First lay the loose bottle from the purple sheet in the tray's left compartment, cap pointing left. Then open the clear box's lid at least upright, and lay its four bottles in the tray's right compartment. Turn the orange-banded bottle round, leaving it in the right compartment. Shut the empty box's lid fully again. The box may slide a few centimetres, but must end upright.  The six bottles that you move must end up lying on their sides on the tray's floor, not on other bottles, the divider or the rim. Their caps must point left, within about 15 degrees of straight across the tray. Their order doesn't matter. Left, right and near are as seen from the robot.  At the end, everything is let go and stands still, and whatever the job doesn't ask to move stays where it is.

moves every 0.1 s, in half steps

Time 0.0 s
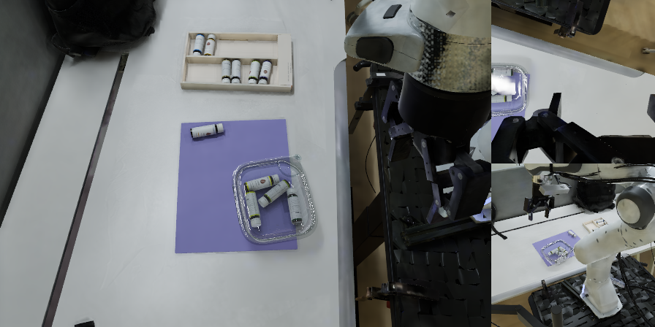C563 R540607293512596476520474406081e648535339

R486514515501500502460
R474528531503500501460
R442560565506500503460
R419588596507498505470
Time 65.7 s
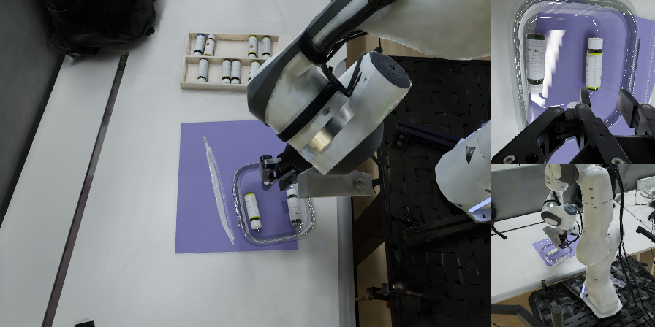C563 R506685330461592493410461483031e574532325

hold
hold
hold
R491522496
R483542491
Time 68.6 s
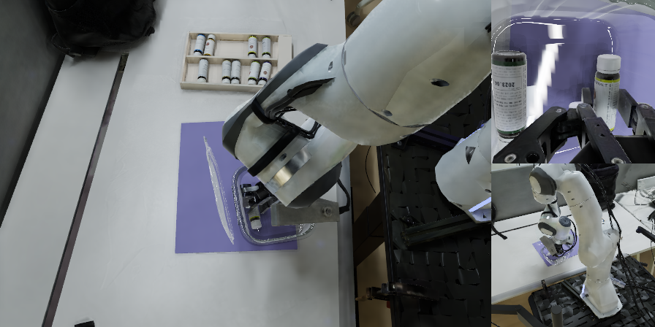C563 R496707327461592493410461483025e554548312

R503502501500500500472
R503502501500500500477
R503502501500500500477
R503500501500500500477
R513478502
R521456504e539464508
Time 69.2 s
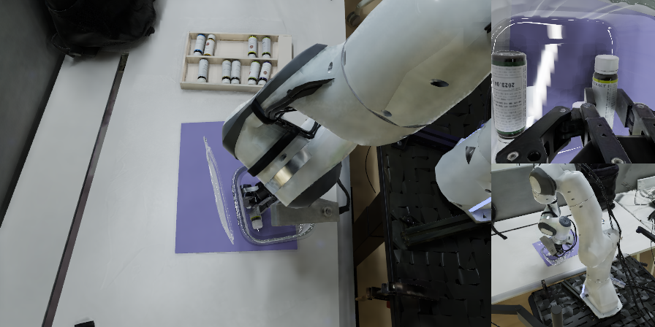C563 R496707327461592493410461483022e555548313

R536418507e571436524
R551382508
R558352522
R561336539
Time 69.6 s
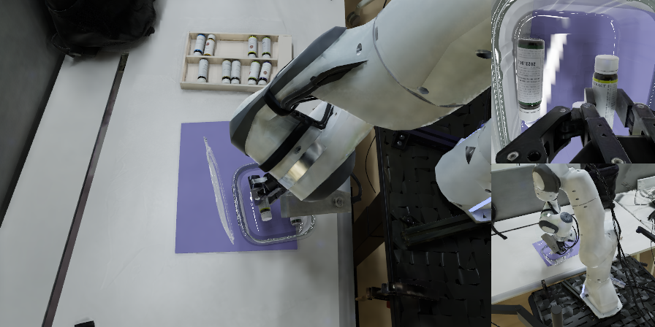C563 R502699330464593495409464481022e562542315

R551364595496502505490
R542398644494502506490
R532434682496504505490
R525458698498506504490
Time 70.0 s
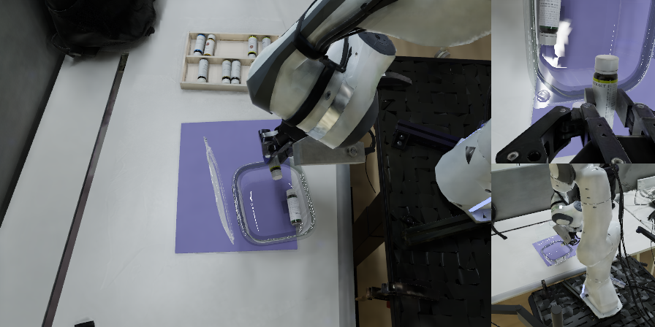C563 R506687347465593495409464481022e572533327

R507474696501508497490
R491484691503512494490
R470492687508516486490
R454504687514518480490
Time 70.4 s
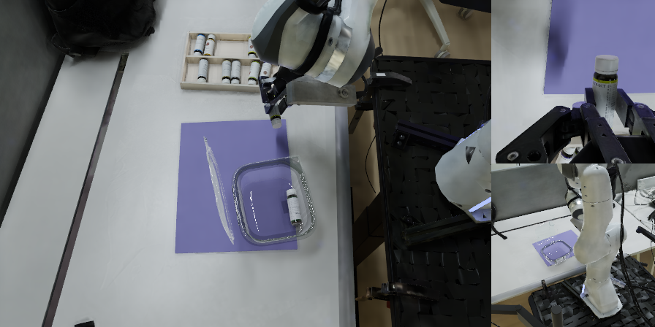C563 R507685380470595498406470485022e570534336

R442512694517520477490
R438520698520522475490
R437524706522524474490
R436524711525524475490
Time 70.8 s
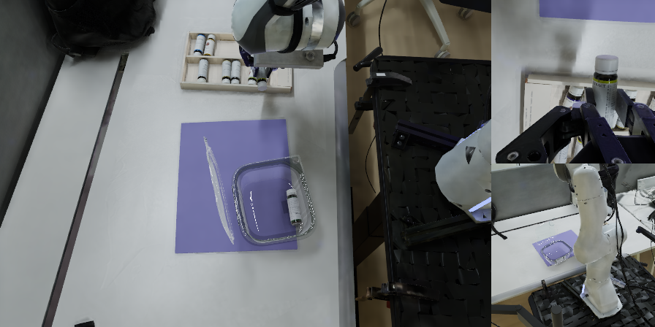C563 R501688408483598509402484493022e557542338

R435522702526520476490e381614512
R434522692524518477490e391622518
R440520665521516481490
R447516645517514486490
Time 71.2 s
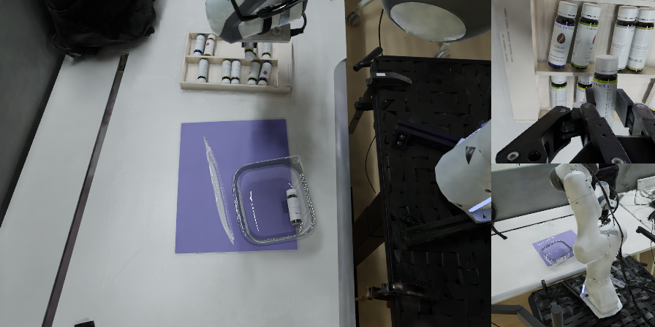C563 R495691433497598521400497502022e543557339

R456510612513510490490
R463504585509506495490
R471496553506502499490
R477490532
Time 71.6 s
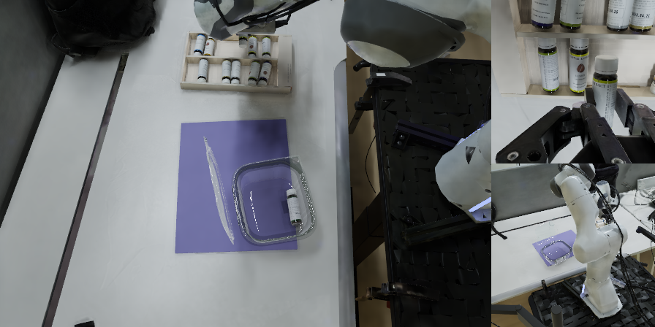C563 R492694444503596526400502505022e536567341

R480486518
R483484510
R484484509
R488484507
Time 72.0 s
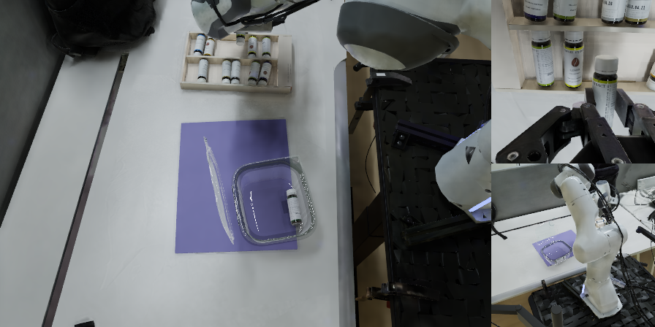C563 R490693446503596527400501505022e536569341

R493488504
R496492498
R499496494
R499498489
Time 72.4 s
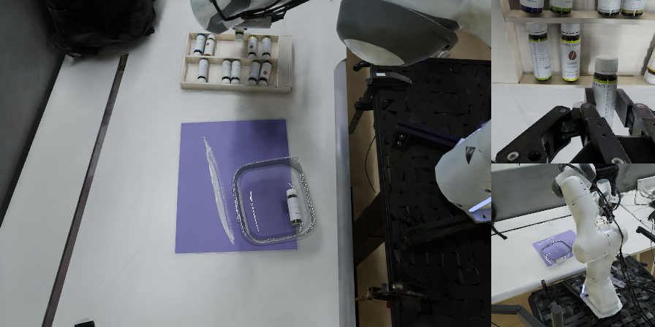C563 R489692447502596527400501505022e536568342

R499500489
R500500491
R502502492
R504502495
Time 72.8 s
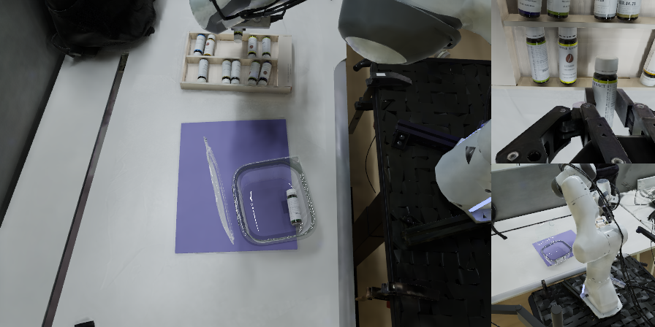C563 R489692446501596526400500505022e536568342

R505502497
R504500500
hold
hold
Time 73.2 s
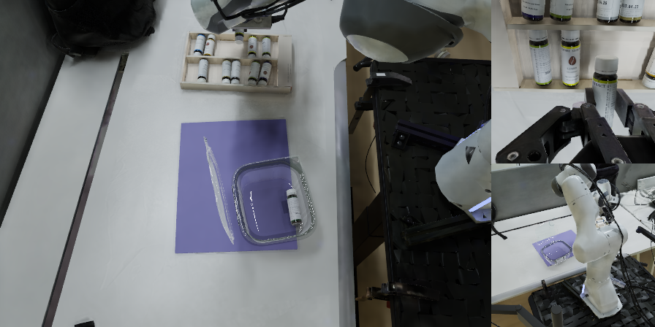C563 R489692445502597526400500505022e536567343

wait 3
R498518504
R497534502
R495552503
R495562507
R497560511
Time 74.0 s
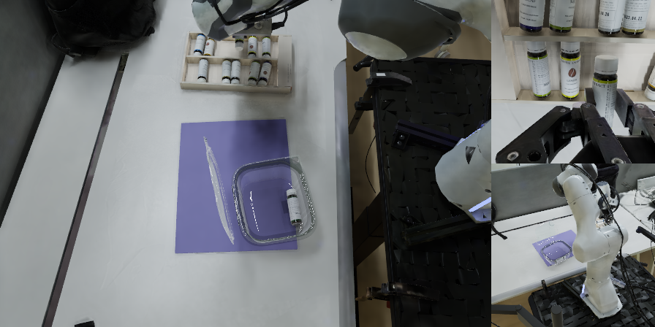C563 R490697444501597524400500504022e536568344

R494554515
R492542509
R489530504505504502490
R488526500504504502490
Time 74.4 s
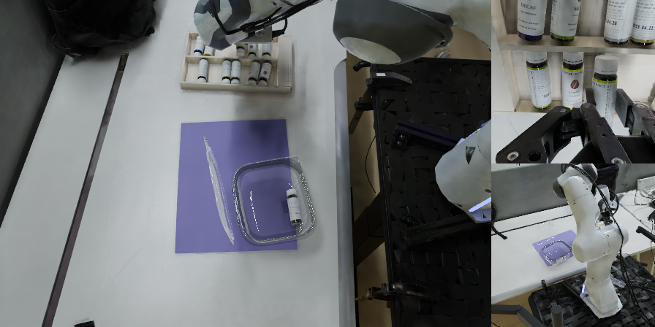C563 R490701443502597525400501504022e535570345

R489524497501504502490
R491528500497504502490
R493534504489504501490
R494538506480504502490
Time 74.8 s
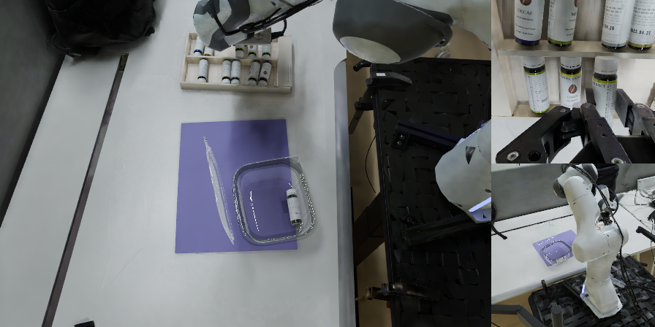C563 R489702442501597523400500504022e535571346

R495542507473504501490
R494540506474504503490
R491536505479502503490
R490532503487502501490
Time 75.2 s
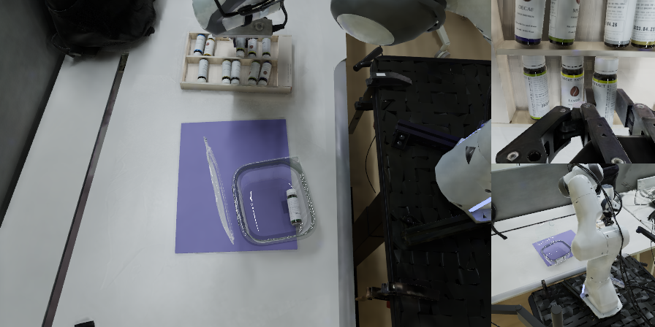C563 R490704443501599513400500505022e536571352

R489528501491502500490
R490526499
R492528498
R496528500
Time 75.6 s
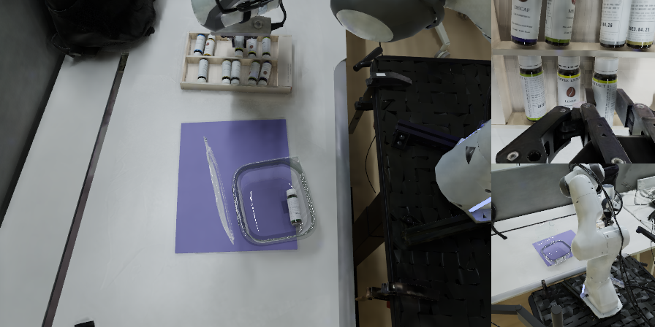C563 R489705443500599511400500505022e536572353

R497528502
R498524504
R499518503
R501508502
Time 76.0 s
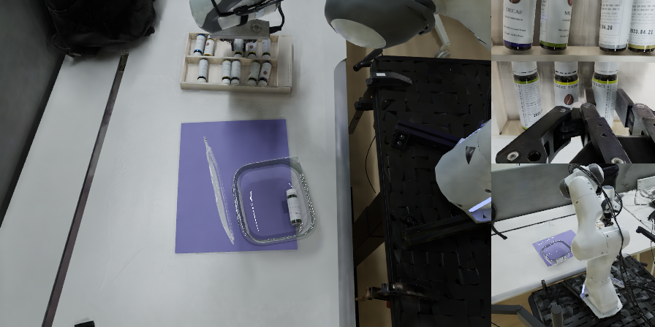C563 R488708443500600509400500506022e535574354

hold
hold
hold
hold
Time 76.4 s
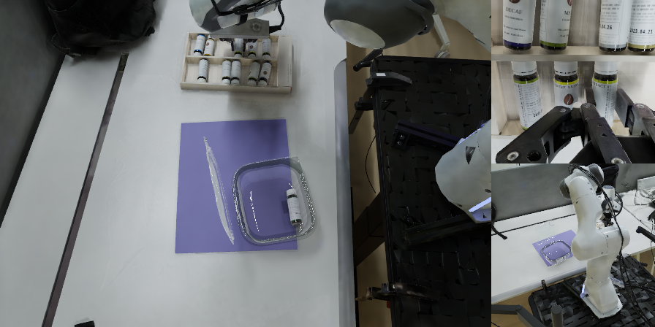C563 R488708443500600509400500506022e535575354

R501500502502500499514
R501500502502500499505
R501476502502500499505
R501452502
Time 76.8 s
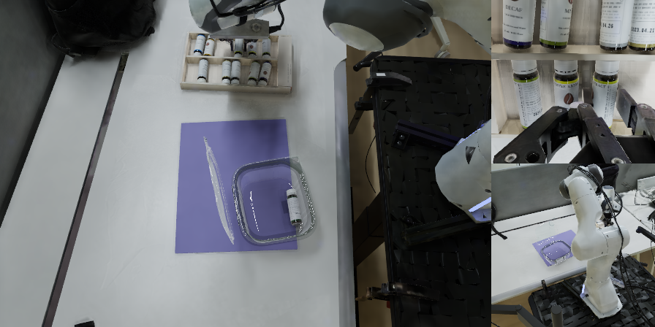C563 R489708444501600510400500505027e535575353

R505416484
R510388460498500497500
R524396397494498490500
R543414340490496483500
